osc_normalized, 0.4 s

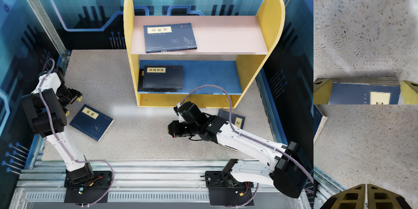R 184 -54 122, 26 57 -78, 26 -82 -51, 0. L 345 430 49, 2 0 -100, 86 -51 1, 75. Camera -167 -3 945, 50 1 -86, 0 -100 -1

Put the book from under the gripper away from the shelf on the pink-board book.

[-0.064, -0.032, -0.040, 0.121, 0.228, -0.154, 1.00, 0.000, 0.000, 0.000, 0.000, 0.000, 0.000, -0.62]
